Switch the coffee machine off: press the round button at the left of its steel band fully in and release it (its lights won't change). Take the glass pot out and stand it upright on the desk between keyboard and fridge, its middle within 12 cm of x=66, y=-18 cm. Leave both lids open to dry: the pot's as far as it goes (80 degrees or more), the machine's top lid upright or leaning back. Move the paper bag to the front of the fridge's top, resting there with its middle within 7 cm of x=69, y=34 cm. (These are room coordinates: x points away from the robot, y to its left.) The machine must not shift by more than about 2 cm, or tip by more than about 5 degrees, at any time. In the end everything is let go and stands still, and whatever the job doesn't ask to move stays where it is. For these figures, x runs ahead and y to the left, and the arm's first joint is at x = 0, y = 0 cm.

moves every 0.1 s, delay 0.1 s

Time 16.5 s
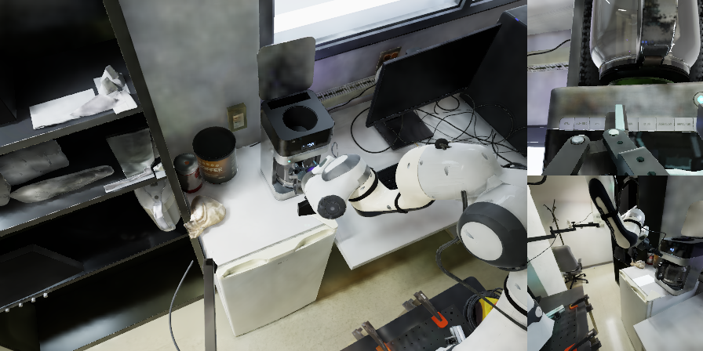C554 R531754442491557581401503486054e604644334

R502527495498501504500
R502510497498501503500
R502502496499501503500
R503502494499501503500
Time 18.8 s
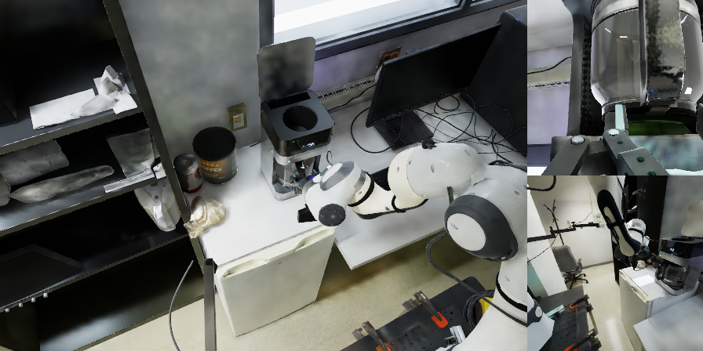C554 R532764444490558581401500488054e602648339

R489518528
R489517525499497499500
R490516522499497499500
R491515520499497499500
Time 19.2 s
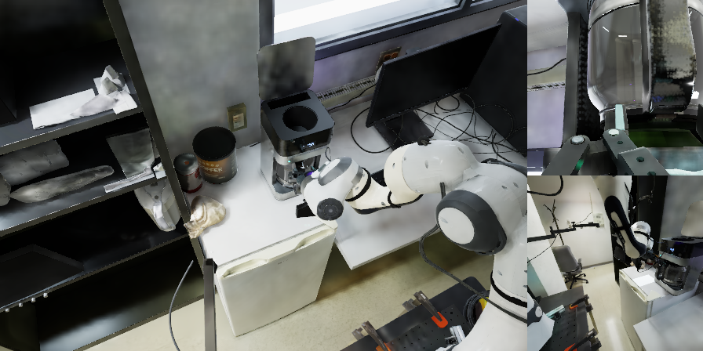C554 R531766449489558581401499487054e602652344

R492514518
R492513517
R492513516
R492512515
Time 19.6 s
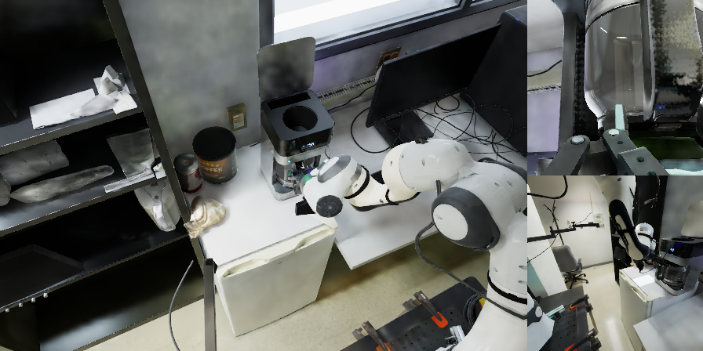C554 R531768452488558580401498487054e601655346

R493511513
R493509511
R494508509
R494507508
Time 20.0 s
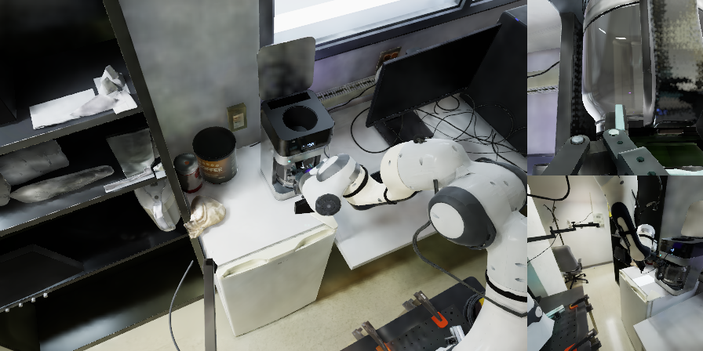C554 R530770454488558580401498487054e601656348

R495507507
R495507507
R495507507500499498460
R496505505500499499460
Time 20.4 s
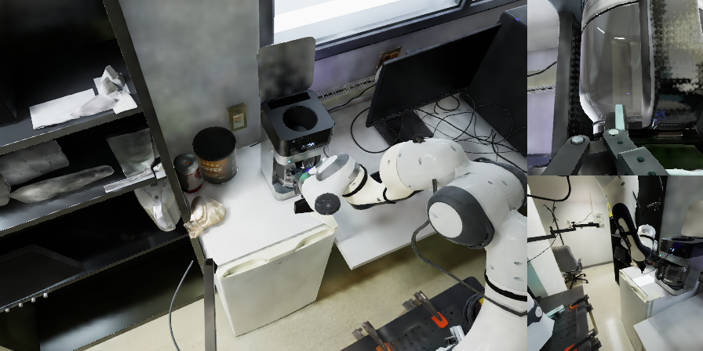C554 R530770455488558580401499486053e601657348

R497503503500500500460
R498501500500500500460
R499499499500500500469
R500499499500500500470
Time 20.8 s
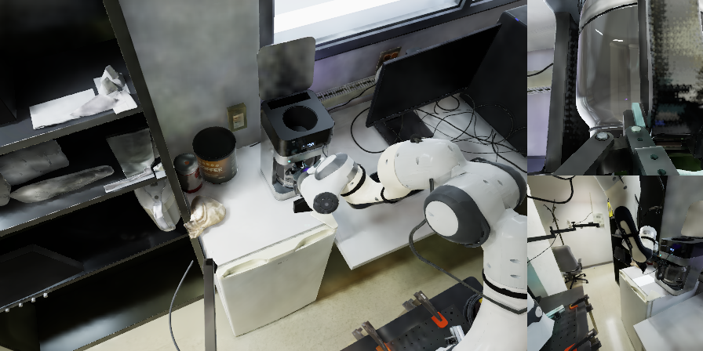C554 R529772456488559580401500485031e600659350

R500499499500500500470
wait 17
R502493499
R505487499
R505487500
R505487500
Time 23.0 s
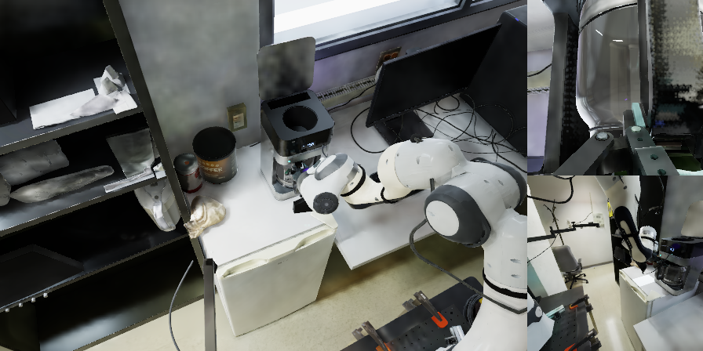C554 R529772456487559580401500485031e600659350

R510487489
R515487478
R520486466
R524487457
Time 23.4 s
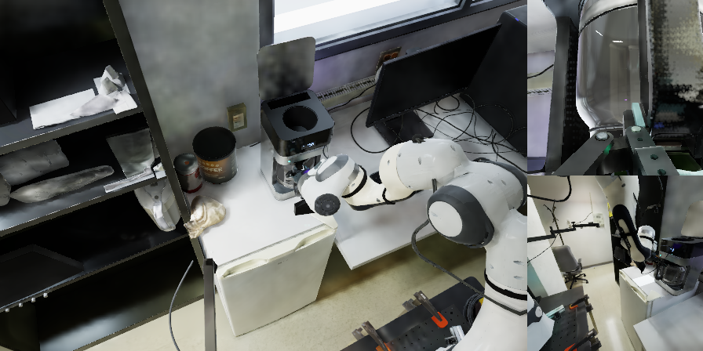C554 R529771453487560579401500484031e601657348

R522488465
R523487464502502501490
R524487463503503501490
R523487469503503501490
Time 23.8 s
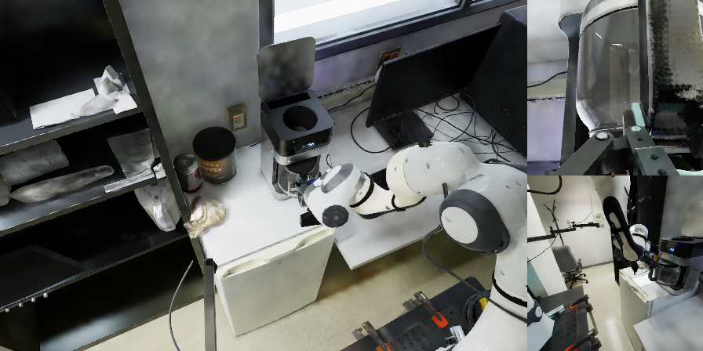C554 R533771441487561578401500483031e603651342

R524486466504503501490
R525485463504502502490
R523485469504502502490
R524482466504503502490
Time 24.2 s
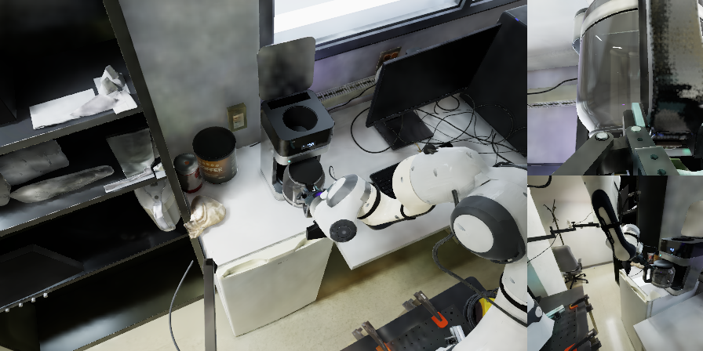C554 R537772430487562577401501483031e604646337

R525479465505503502490
R522478471505503502490
R530471480506505502490
R538464490506507502490
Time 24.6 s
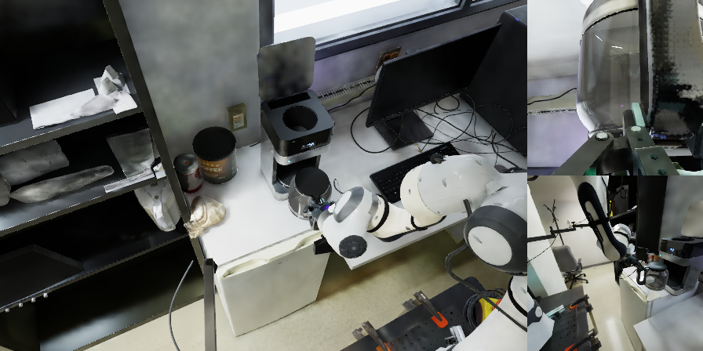C554 R542772418488563576401501483031e606641330

R536463498506507502490
R542462508506509502490
R545463515505511503490
R545467518504511503490
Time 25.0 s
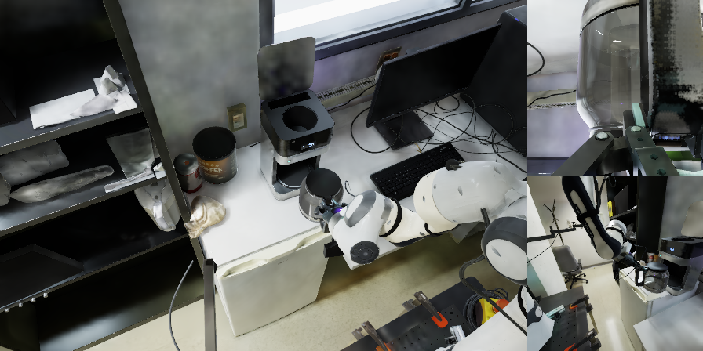C554 R551767416491561578401502487031e609637323

R546471521503512503490
R547476523503512503490
R545479523502512503490
R545482526502512503490
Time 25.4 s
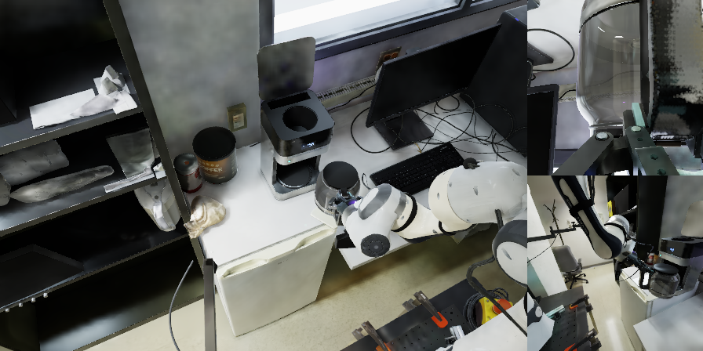C554 R564763421499560580400503496031e613635320

R544484529502512503490
R542485531502512503490
R534490538502511503490
R525494546502509503490
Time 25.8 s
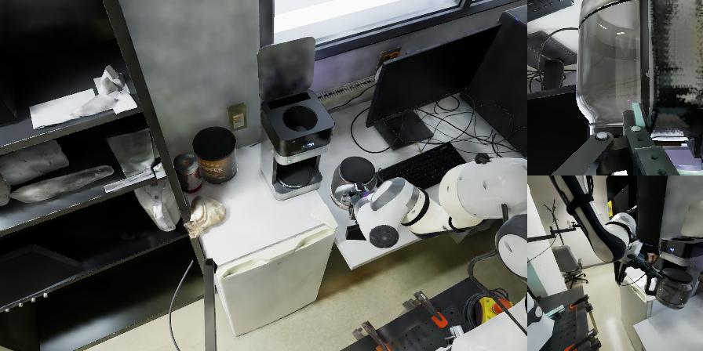C554 R577762427507560580400503507031e615635321

R517499549501507503490
R512508552501505503490
R510516554501504502490
R508516549
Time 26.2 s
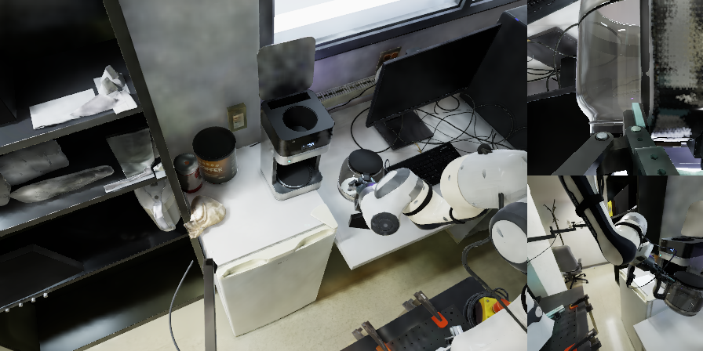C554 R583764436511559580401501513031e616637326

R508519550
R508520552
R507515547
R508516549
